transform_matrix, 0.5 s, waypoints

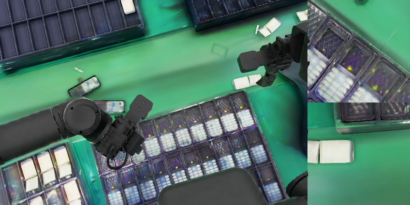R 373 -362 70, 0 0 -100, 100 -5 0, 51. L 262 101 93, 0 0 -100, -79 -61 0, 23. Camera 152 59 1030, 22 -6 -97, -27 -96 0
right matrix: 0.052 0.999 0.002 0.373 0.999 -0.052 0.003 -0.362 0.003 0.002 -1.000 0.070; gripper: 0.051
left matrix: 0.615 -0.789 0.005 0.262 -0.789 -0.615 -0.002 0.101 0.005 -0.002 -1.000 0.093; gripper: 0.023

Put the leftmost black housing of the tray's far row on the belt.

right matrix: 0.042 0.999 -0.008 0.371 0.999 -0.042 0.003 -0.353 0.003 -0.008 -1.000 0.021; gripper: 0.050
left matrix: 0.608 -0.794 0.000 0.261 -0.794 -0.608 0.001 0.089 0.000 -0.001 -1.000 0.050; gripper: 0.013
